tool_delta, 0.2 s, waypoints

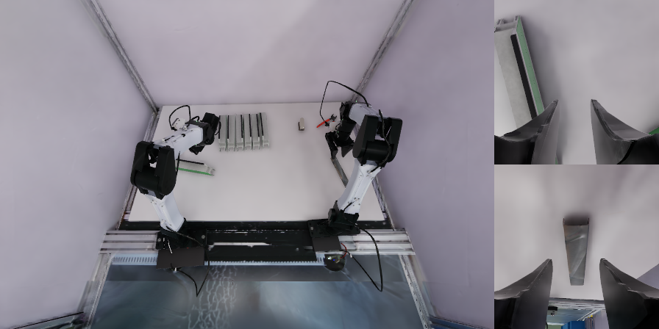R 409 799 500, 1 100 -8, 98 1 22, 46. L -276 743 518, -68 63 36, 43 -5 90, 27. Camera 852, -3 87 49, 100 3 0

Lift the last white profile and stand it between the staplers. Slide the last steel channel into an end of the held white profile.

R500500500500500500501 L494449509525502490501
